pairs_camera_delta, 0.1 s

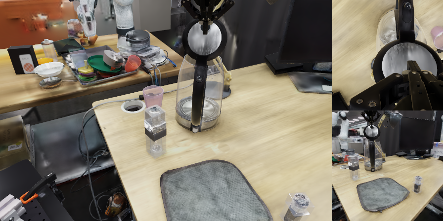R 102 -214 621, 5 66 75, -98 -10 15, 0. Camera 511, 0 -82 -57

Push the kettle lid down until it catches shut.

position x=+8 y=-20 z=+39 rotation rx=+0.3 ry=+0.1 rz=+0.6 grip=+1
